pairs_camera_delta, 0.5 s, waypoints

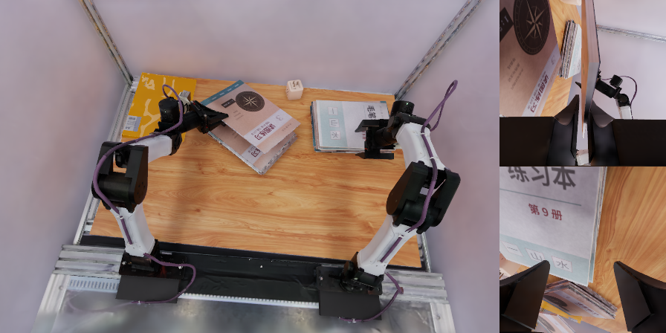R 396 -88 962, -1 8 100, -2 100 -8, 82. L -90 -171 917, 77 -42 47, 17 -58 -80, 5. Camera 921, 2 -41 -91

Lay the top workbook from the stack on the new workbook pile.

R: position x=+5 y=+8 z=+30 rotation rx=+0.3 ry=+0.6 rz=+1.4 grip=+1 | L: position x=+3 y=+12 z=+31 rotation rx=-2.8 ry=-2.9 rz=+0.1 grip=-5
